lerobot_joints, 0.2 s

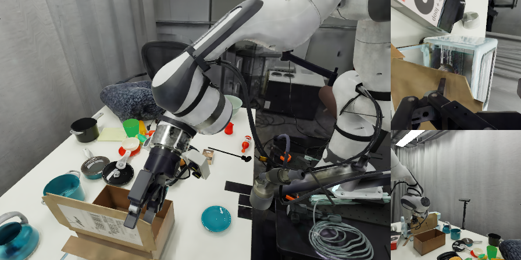R joints 24 19 9 -116 91 140 -39, 526 475 265, 9 87 -49, -1 50 87, 87. Camera 352 686 686, 20 -79 -58, -97 -25 0
{"j1.pos": 24.1, "j2.pos": 18.7, "j3.pos": 9.2, "j4.pos": -115.6, "j5.pos": 91.0, "j6.pos": 139.7, "j7.pos": -38.9, "grip.pos": 100}

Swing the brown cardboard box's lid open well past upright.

{"j1.pos": 24.2, "j2.pos": 22.7, "j3.pos": 9.4, "j4.pos": -110.9, "j5.pos": 87.6, "j6.pos": 135.6, "j7.pos": -35.2, "grip.pos": 100}
